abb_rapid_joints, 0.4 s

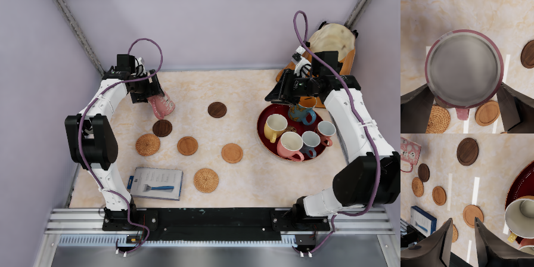R joints 0 88 83 -44 -32 18, 375 -207 240, 55 53 -64, 9 -80 -59, 30. L joints -2 111 94 -37 15 -16, 479 245 136, 56 -26 -79, 7 -93 36, 81. Camera -107 17 855, 49 4 -87, 1 -100 -4
T_ROB_R: MoveAbsJ [0.3,87.7,83.4,-44.5,-31.8,17.5], vmax, fine, tool0;
T_ROB_R: g_MoveTo 29.6;
T_ROB_L: MoveAbsJ [-1.5,111.2,94.1,-36.7,14.6,-16.4], vmax, fine, tool0;
T_ROB_L: g_MoveTo 81.0;

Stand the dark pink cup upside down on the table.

T_ROB_R: MoveAbsJ [0.3,89.0,80.9,-49.5,-9.1,6.6], vmax, fine, tool0;
T_ROB_R: g_MoveTo 30.3;
T_ROB_L: MoveAbsJ [0.0,116.5,103.2,-36.9,3.8,-3.8], vmax, fine, tool0;
T_ROB_L: g_MoveTo 41.0;
